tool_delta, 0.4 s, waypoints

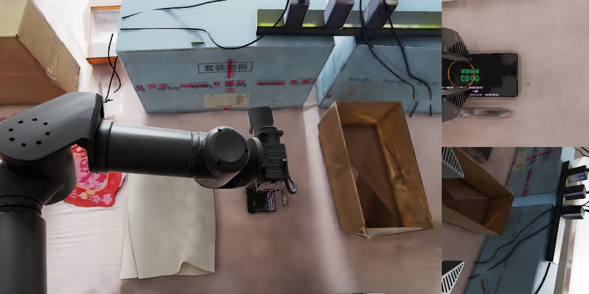R 480 486 134, -35 58 74, 91 1 42, 108. L 98 728 188, 0 100 1, 100 -1 5, 42. Camera 762, 0 93 36, 100 0 0

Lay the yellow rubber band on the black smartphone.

L506502510500500500493
